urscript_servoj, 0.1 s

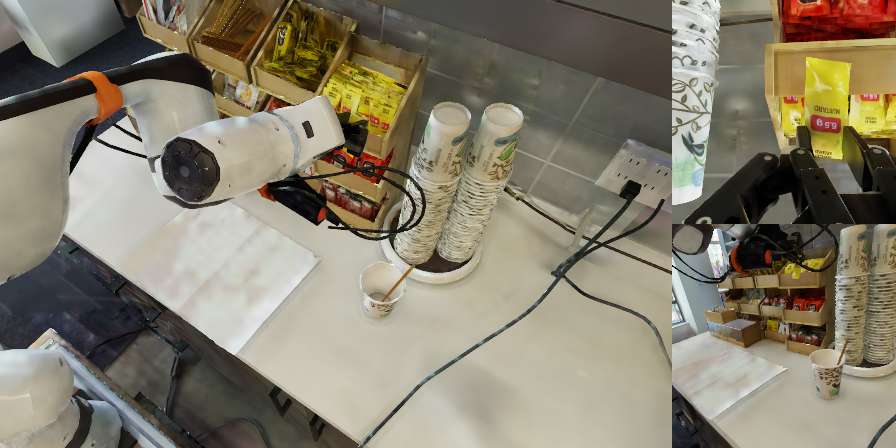R joints 45 -21 -53 -134 42 186 -59, 631 -190 355, 89 -3 -45, 4 100 0, 31. Camera 170 -472 836, 47 32 -82, 57 -83 0
servoj([0.7846, -0.3689, -0.9325, -2.3363, 0.7397, 3.2464, -1.0342])
rq_move(166)

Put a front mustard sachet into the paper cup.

servoj([0.7453, -0.3600, -0.9273, -2.3888, 0.7624, 3.2986, -1.0206])
rq_move(168)
